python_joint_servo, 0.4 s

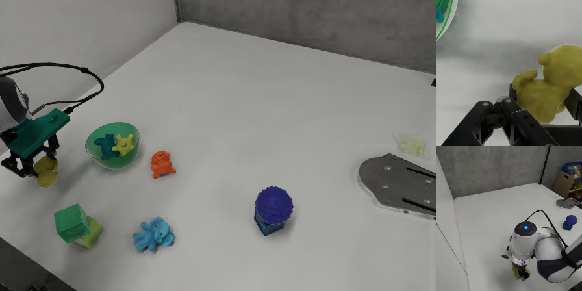R joints 16 46 21 -114 -34 153 -28, 445 366 69, -2 0 -100, -100 -2 2, 56. Camera 235 -294 670, 59 34 -73, 46 -89 -4
arm.servo_j([0.272, 0.799, 0.369, -1.995, -0.597, 2.670, -0.492])
arm.gripper.move(0.056)

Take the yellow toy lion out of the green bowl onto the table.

arm.servo_j([0.323, 0.897, 0.315, -1.914, -0.624, 2.712, -0.460])
arm.gripper.move(0.017)
